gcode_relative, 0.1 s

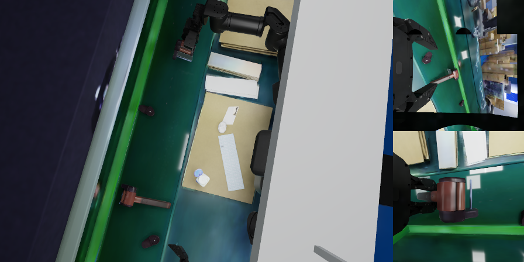R 488 -580 122, 17 -9 -98, 98 -9 17, 31. L 374 454 242, 75 -31 -59, -37 -93 1, 108. Camera 297 104 1308, 4 -17 -98, -98 -22 0

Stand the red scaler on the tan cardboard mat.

T1 G91 G1 X-2.8 Y3.7 Z1.3 A0.7 B-0.4 C-1.5 S0.0
